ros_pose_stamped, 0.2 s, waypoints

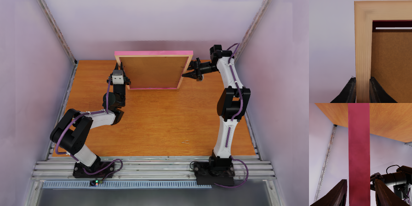R 452 -158 241, 9 91 -41, -97 -2 -24, 31. L 406 164 343, 90 1 43, 1 -100 0, 15. Camera -163 4 967, 51 -1 -86, 0 -100 1
right_pose: {position: {x: 0.4525, y: -0.1580, z: 0.2411}, orientation: {x: -0.642, y: 0.541, z: 0.310, w: 0.446}}
right_gripper: {position: 0.0311}
left_pose: {position: {x: 0.4065, y: 0.1635, z: 0.3432}, orientation: {x: -0.536, y: -0.004, z: -0.844, w: 0.005}}
left_gripper: {position: 0.0150}

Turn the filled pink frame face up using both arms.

right_pose: {position: {x: 0.4525, y: -0.1588, z: 0.2449}, orientation: {x: -0.643, y: 0.543, z: 0.300, w: 0.449}}
right_gripper: {position: 0.0304}
left_pose: {position: {x: 0.4118, y: 0.1631, z: 0.3339}, orientation: {x: -0.547, y: 0.001, z: -0.837, w: 0.004}}
left_gripper: {position: 0.0000}
